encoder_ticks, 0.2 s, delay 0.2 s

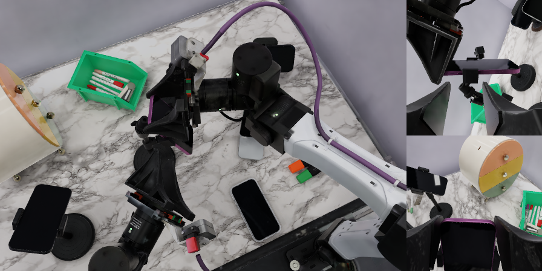R joints 19 88 70 15 -49 4, 379 -36 313, 37 93 -5, 91 -38 -14, 71. L joints -53 77 38 46 0 62, 289 -20 278, 60 -79 11, -32 -36 -88, 43. Camera 121 -16 853, 30 -15 -94, -41 -91 1
2264,3054,2843,2213,1493,2098,71,1449,2922,2475,2574,2053,2748,43

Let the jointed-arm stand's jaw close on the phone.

2246,3109,2915,2196,1390,2091,31,1450,2907,2456,2569,2053,2747,44
